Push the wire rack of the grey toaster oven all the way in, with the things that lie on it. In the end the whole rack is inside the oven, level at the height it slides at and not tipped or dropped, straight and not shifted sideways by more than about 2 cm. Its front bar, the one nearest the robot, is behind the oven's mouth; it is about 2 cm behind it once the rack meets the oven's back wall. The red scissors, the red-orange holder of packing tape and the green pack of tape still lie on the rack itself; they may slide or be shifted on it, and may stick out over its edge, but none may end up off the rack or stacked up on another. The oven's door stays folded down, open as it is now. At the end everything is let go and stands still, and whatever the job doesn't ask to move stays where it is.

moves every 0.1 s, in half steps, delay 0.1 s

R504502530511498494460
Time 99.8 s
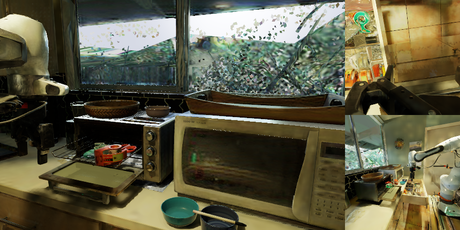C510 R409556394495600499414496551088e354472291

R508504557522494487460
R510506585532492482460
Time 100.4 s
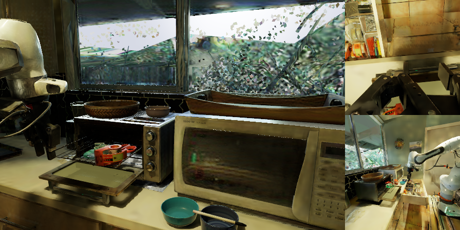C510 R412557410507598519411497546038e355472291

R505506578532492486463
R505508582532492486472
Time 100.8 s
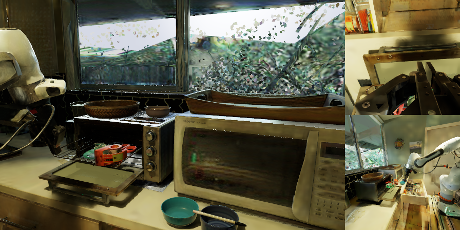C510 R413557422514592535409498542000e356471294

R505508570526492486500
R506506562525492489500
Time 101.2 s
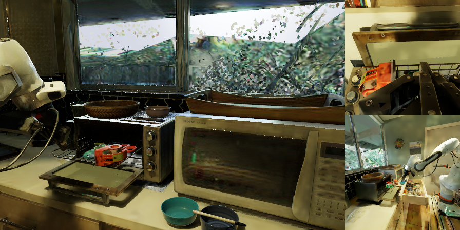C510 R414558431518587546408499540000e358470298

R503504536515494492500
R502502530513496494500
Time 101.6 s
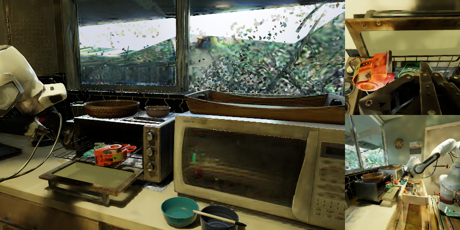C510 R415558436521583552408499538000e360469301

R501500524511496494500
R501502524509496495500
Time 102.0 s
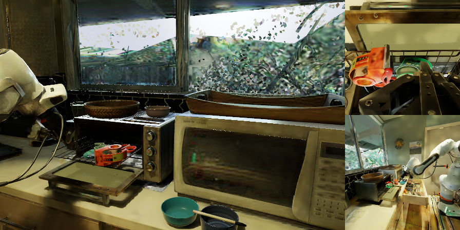C510 R415558439522580555407499538000e361468303

R501500508506496497500
R501498506
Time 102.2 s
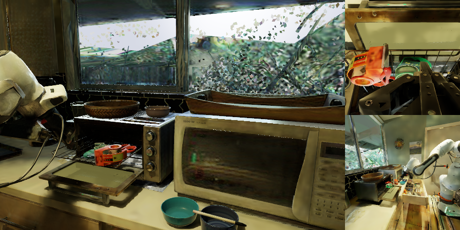C510 R415559440522580556407499537000e361468304

R503498504
hold
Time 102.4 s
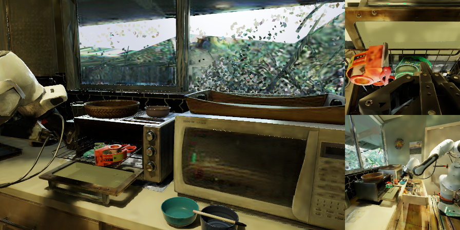C510 R415558440522579557407500537000e361468304

hold
hold
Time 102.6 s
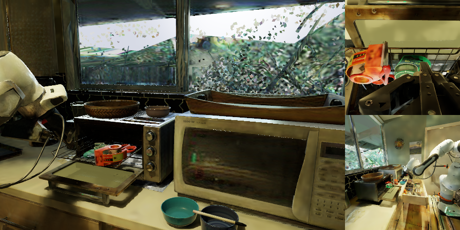C510 R415558440522579557407500536000e361468304

hold
hold
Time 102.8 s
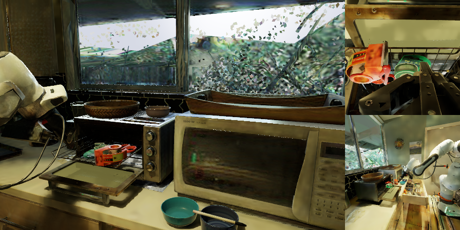C510 R415558440522579558407500536000e361468304

hold
hold
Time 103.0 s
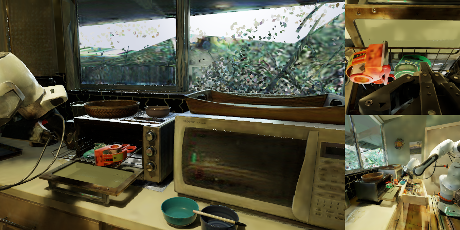C510 R415558440522579558407499536000e361468304

hold
R501524504
R501550506
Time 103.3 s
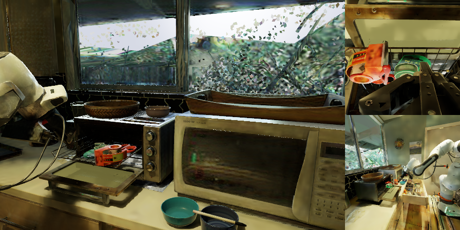C510 R415559440522578558407499536000e362468305

R504576512
R506594517
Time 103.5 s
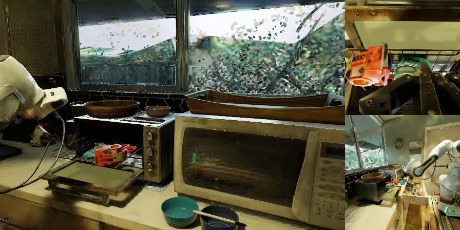C510 R415561441522578558407499536000e362468307

R507586519
R509584525
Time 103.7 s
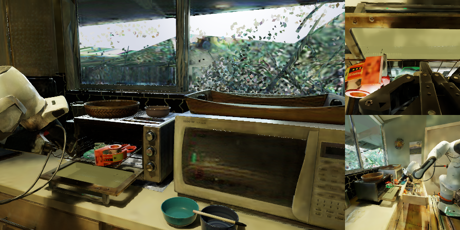C510 R415568441522578558407500536000e365468311

R510580531
R513566537
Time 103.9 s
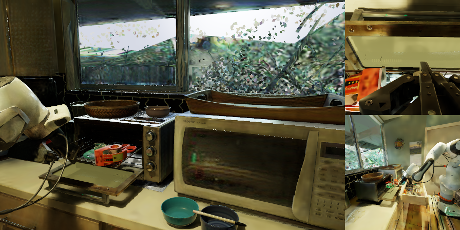C510 R416574442522578558407500536000e367468317

R514554543
R515530548
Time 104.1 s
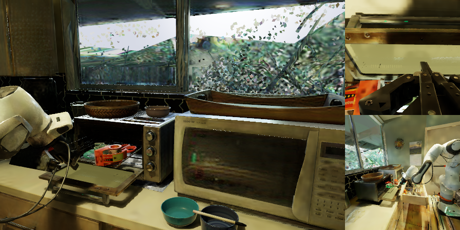C510 R417581444522579558407500536000e370468324

R517512548
R514500546
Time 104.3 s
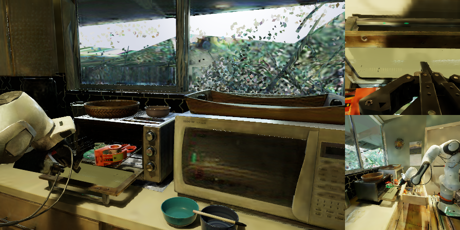C510 R417583446522579558407499536000e371469327

R514496541
R515496536
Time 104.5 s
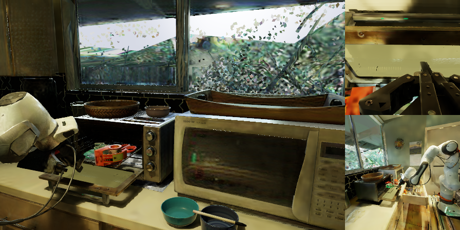C510 R418583449522578558407499536000e372469329

R514498532
R515496534
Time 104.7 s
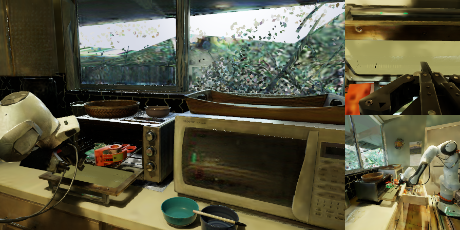C510 R419583451522578558407499536000e373470331

R515492538
R518492546
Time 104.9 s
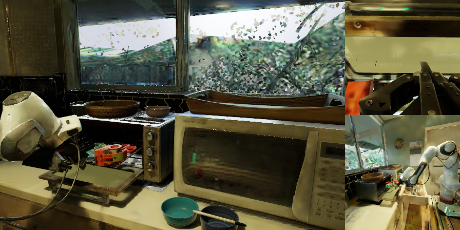C510 R420582453522578559407499536000e374470332

R521492554
R525488567
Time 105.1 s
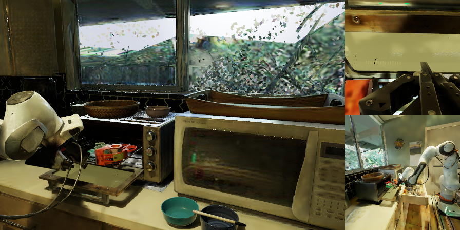C510 R420582454522578559406500535000e374470334

R531486579
R538486588
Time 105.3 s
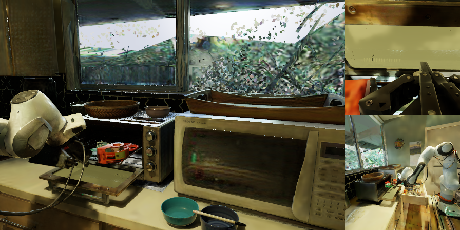C510 R421582458522578559406500535000e376471336

R539486596
R538488600e544530559
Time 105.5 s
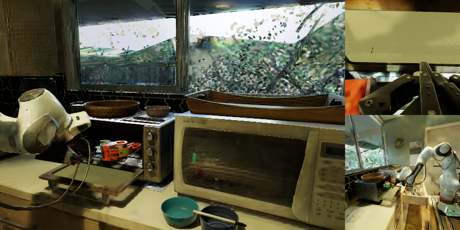C510 R424581463522578559406500535000e377472339

R538490602e545532561
R540492602
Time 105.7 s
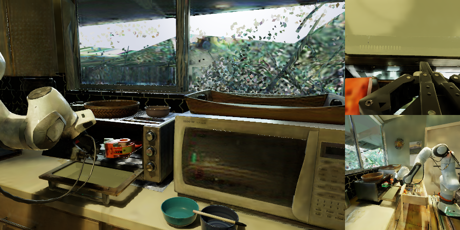C510 R426580471522578559406500534000e380474344

R541494593
R533496576
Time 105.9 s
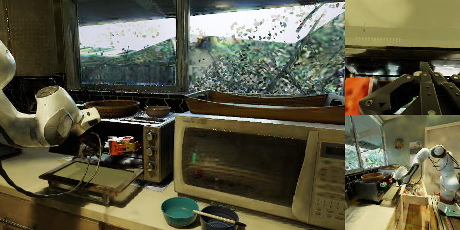C510 R428580477522578559406500535000e383477347

R529498565
R526498555
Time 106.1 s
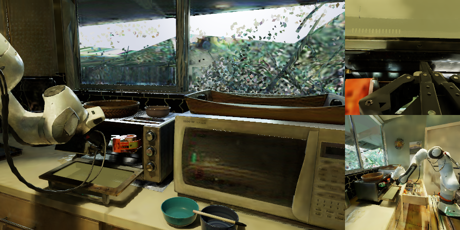C510 R430580482522578559406500535000e384478350

R523498549
R518496540
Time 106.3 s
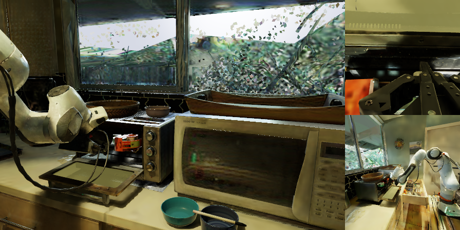C510 R431580484522578559406500535000e385480352

R517496534
R514496530
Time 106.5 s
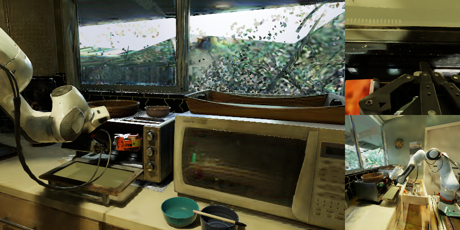C510 R432580487522578559406500535000e386481354

R514494528
R512494527
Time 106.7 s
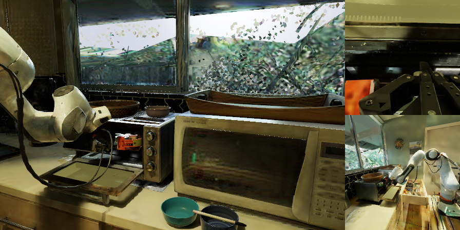C510 R433580488521578559406500535000e387482355

R512494527
R512494527
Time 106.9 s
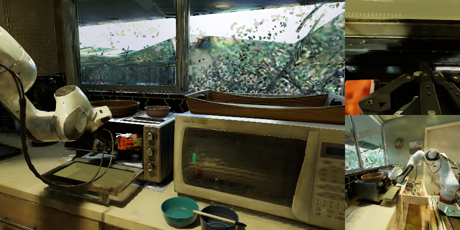C510 R433580489521578559406499535000e387482356

R511494521
R508494517
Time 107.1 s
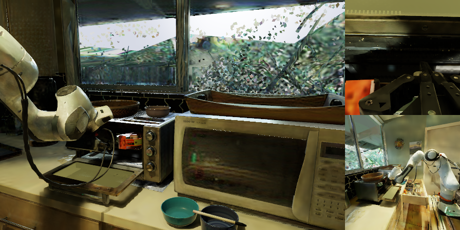C510 R434580491521578559406499535000e387483357

R508494511
R505494509
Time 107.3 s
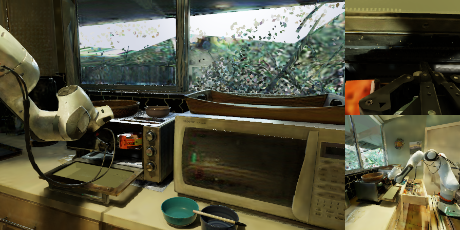C510 R434580491521578559406499535000e388483357

R505494507
R505494507
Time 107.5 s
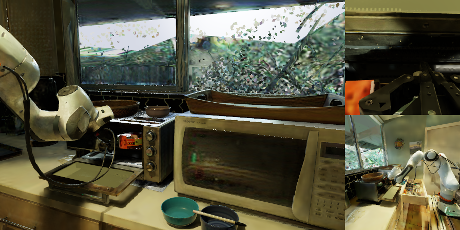C510 R434580491521578559406499535000e388483357

R505494507
R505494505
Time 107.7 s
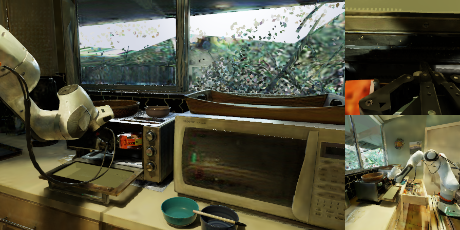C510 R434580492522579558406500535000e388483357

R505494505
R505494505
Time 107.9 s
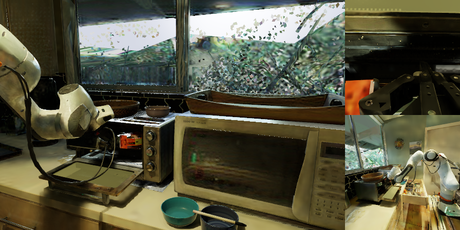C510 R434580492522579557407500536000e388484357

R505494505
R495492480
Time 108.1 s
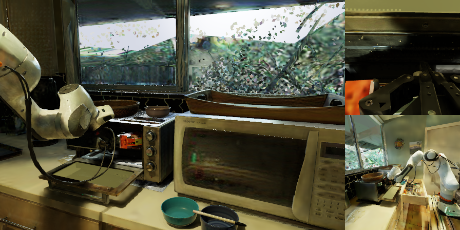C510 R434580492522579557407499536000e388484357

R486492457
R474484429
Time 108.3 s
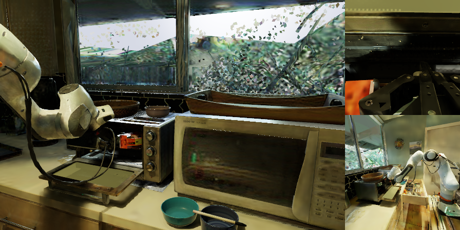C510 R434580492521579557407499536000e388483357

R465478404
R461478392
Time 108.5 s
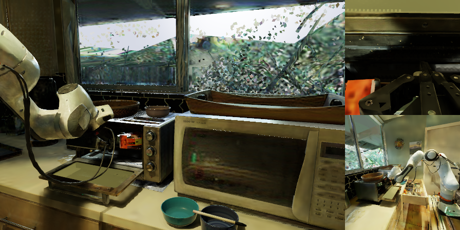C510 R433579489522578558407499536000e387482354

R456472383498500498540
R455466379498500498540
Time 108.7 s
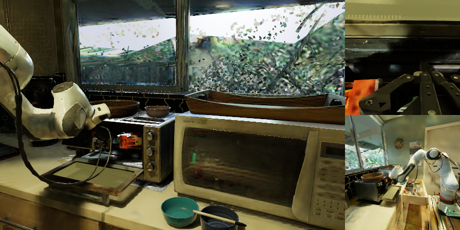C510 R431577484522578558407500536003e385479350

R456466383498500500540
R458456381500500500540
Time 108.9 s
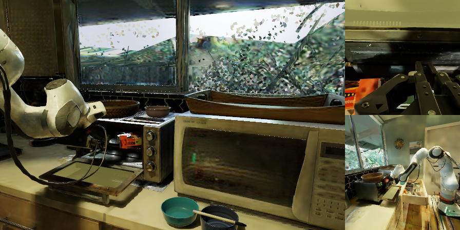C510 R429574479522579558407499536021e382476345

R459450378498500500540
R465452388498500498540
